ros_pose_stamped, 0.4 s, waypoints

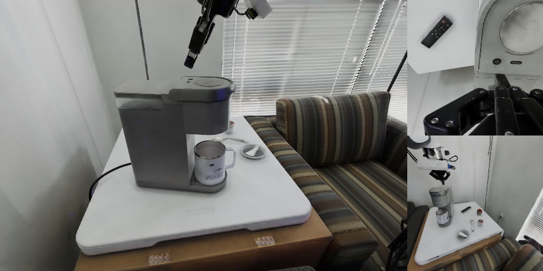R 708 168 346, 33 29 -90, -67 74 -1, 0. Camera 323 472 432, 64 -57 -51, -67 -74 -1
pose: {position: {x: 0.7081, y: 0.1682, z: 0.3459}, orientation: {x: -0.349, y: 0.909, z: 0.078, w: 0.213}}
gripper: {position: 0.0005}

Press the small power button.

pose: {position: {x: 0.7109, y: 0.1695, z: 0.3329}, orientation: {x: -0.337, y: 0.915, z: 0.077, w: 0.206}}
